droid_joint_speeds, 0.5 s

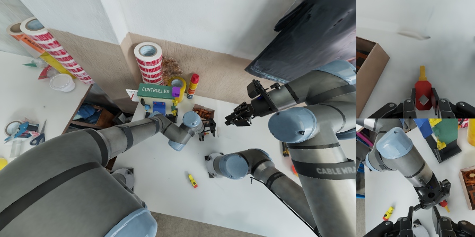R joints -87 -49 -121 -101 123 -48, 203 -281 327, -3 55 -84, 76 -53 -37, 33. L joints -136 -108 -123 -21 71 46, 218 -245 50, -5 -43 -90, -100 9 1, 27. Camera 69 6 762, 37 -13 -92, -15 -99 7

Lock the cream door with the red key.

[0.00, 0.00, 0.00, 0.00, 0.00, 0.00, 0.62, 0.60, 0.55, -0.35, -0.78, -0.35, 0.21, 1.00]
